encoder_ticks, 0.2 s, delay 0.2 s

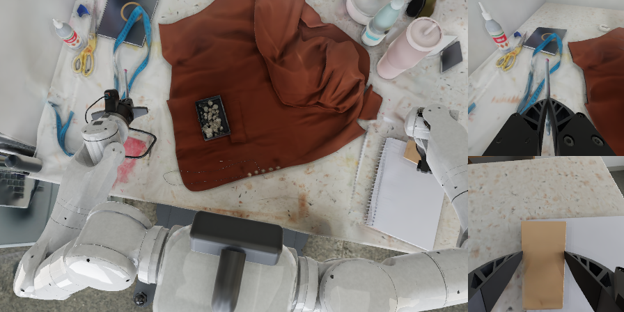R joints -8 -19 -20 -86 160 -33 -76, 367 -518 64, -8 -48 -88, -99 15 0, 70. L joints 125 -52 -108 -131 -76 45 46, 352 380 92, 63 19 -76, 30 -95 2, 8. Camera 98 10 1072, 15 3 -99, 19 -98 0
1955,1835,1823,1064,3864,1671,1182,70,3474,1460,822,559,1186,2564,2573,8

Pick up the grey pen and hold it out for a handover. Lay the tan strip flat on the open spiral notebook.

1911,1820,1818,1084,3890,1656,1236,29,3563,1669,840,542,1292,2531,2276,0
